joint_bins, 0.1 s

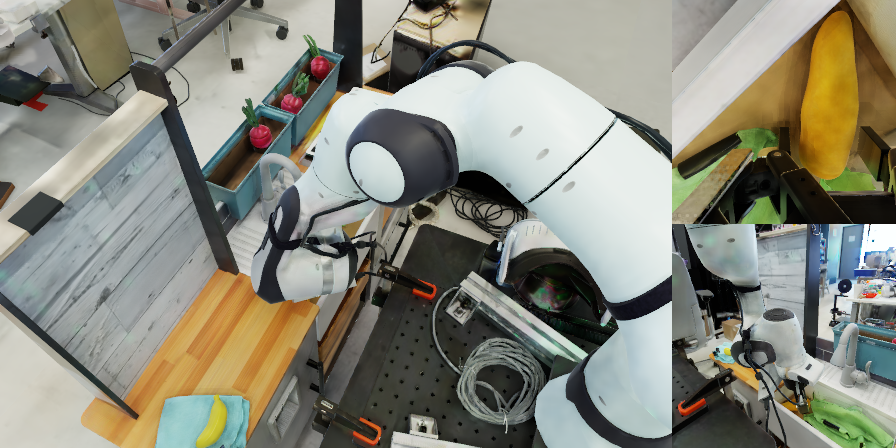R joints -15 71 6 -101 35 188 -8, 573 -138 -67, 23 -2 -97, 64 76 13, 50. Camera 223 340 915, 28 -54 -79, -89 -46 0

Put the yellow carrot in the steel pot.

128 128 128 128 128 128 128 148
